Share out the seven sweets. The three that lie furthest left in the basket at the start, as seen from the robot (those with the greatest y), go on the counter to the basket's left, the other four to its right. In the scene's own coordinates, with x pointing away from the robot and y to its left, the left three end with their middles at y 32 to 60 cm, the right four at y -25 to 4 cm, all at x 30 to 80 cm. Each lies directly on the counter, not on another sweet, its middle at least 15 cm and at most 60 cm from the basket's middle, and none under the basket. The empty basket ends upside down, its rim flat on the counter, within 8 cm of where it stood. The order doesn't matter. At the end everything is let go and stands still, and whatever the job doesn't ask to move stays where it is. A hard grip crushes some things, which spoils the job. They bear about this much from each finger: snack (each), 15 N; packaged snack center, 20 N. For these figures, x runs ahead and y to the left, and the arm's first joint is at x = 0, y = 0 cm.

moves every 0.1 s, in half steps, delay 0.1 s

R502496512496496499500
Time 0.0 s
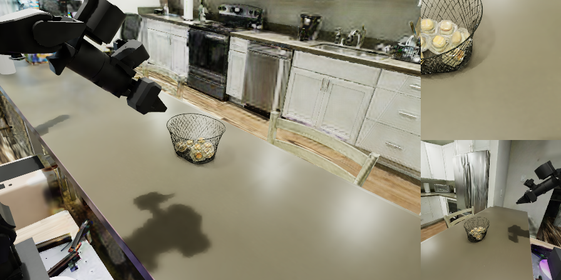C529 R471556388555565552568501427086

R504492524490490497500
R506484551483482493500
R506482570478474491500
R502484593473466489500
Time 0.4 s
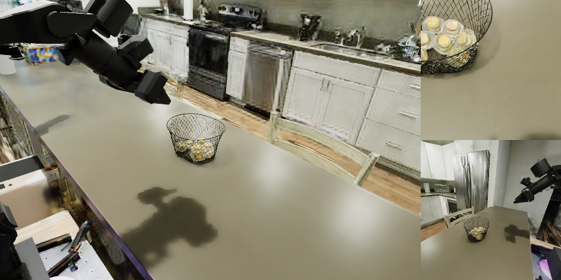C529 R473553399551569552578489438086

R500488604467464486500
R490496612467460484500
R483506612467460484500
R477514602471462485500
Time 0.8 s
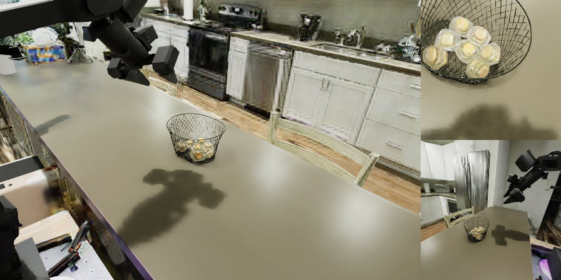C529 R472552419544575549588472463086

R474516592474466486500
R479514565481476490500
R484512544487484492500
R492506518494492496500
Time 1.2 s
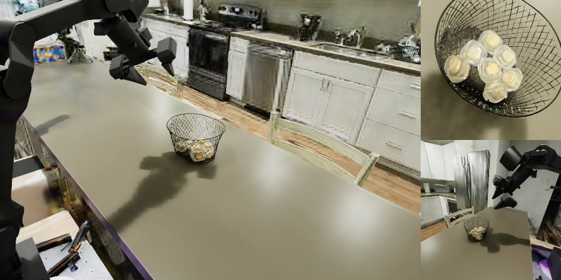C529 R467555434541579546591462484086

R498500505
hold
hold
hold
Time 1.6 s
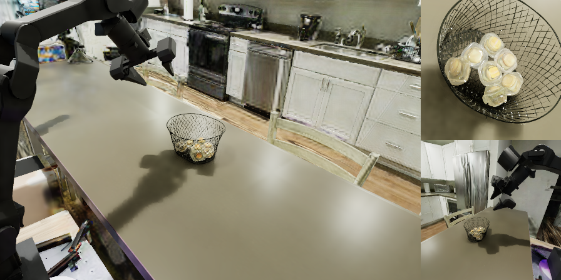C529 R467556434542579545591460486086

hold
R499504503497496497500
R502502506495492493500
R502508512490480484496
R504514518486472478500
R506518523478462470493
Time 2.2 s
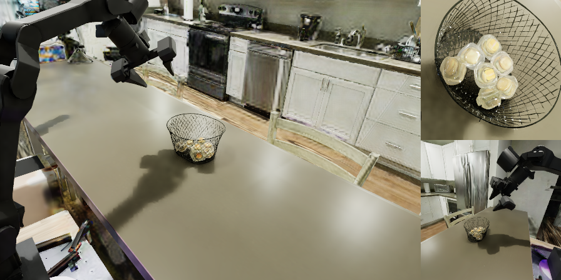C529 R468557437543578546586450503080

R507522525474458465500
R505526530470450460492
R504530535467446457500
R504530535463444452491
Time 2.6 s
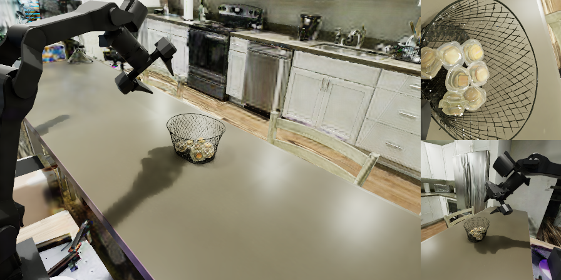C529 R468562443547575547566435537070

R504532535460442449500
R501534533458440447491
R501536533455440446500
R500536534456442448491
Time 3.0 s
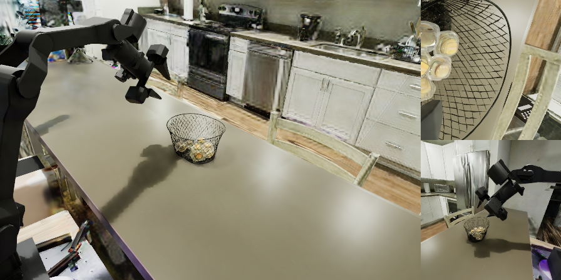C529 R468569452554570547512438578059

R499536532456442448500
R499536528456444448491
R501534525456448450500
R500532523460454455493
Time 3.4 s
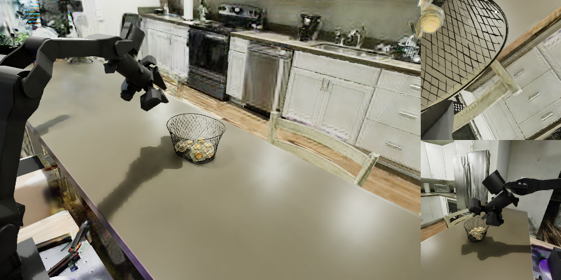C529 R467575457558566549467464587047

R500530523462458459500
R501526521468464465495
R502522518472468470500
R504524518476474475500
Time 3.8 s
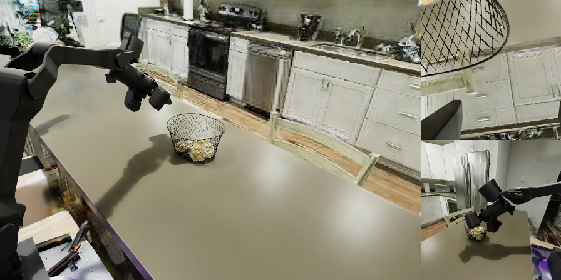C529 R467581461560562550439495579042

R507526519477476478500
R509530518478478480500
R509532518479480482500
R505526515484484486500
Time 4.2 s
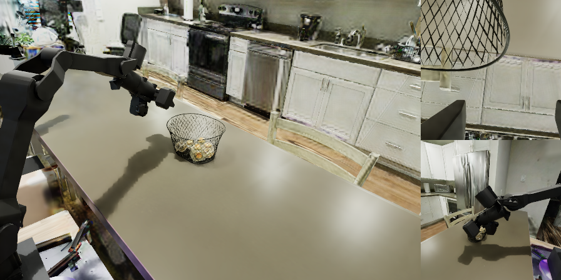C529 R468588465560562550427517566042

R507518512488490490500
R503508508494494496500
hold
hold
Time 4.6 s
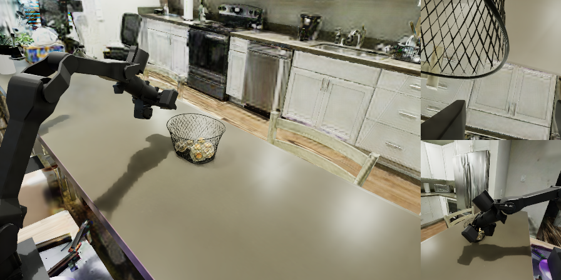C529 R468590466560562550425521563042

hold
hold
R505510502500500500495
R514520503501502497495
R519536506499502498490
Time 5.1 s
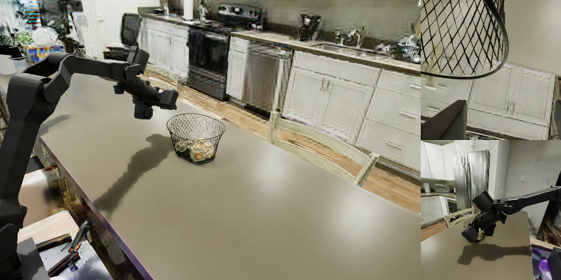C529 R470592467561561550426522563034

R522544509
R519538510500500500488
R516532509
R510522505500498500490
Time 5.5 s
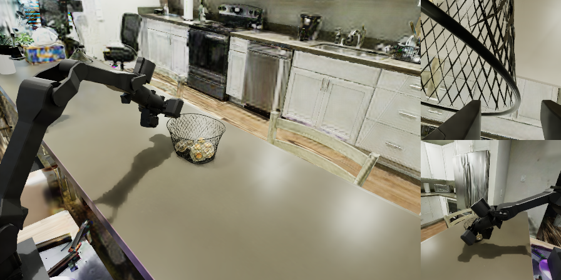C529 R473600468561561550426522563020

R506516504
R501508502500500500478
R500504500500500500486
R500500500500500500494
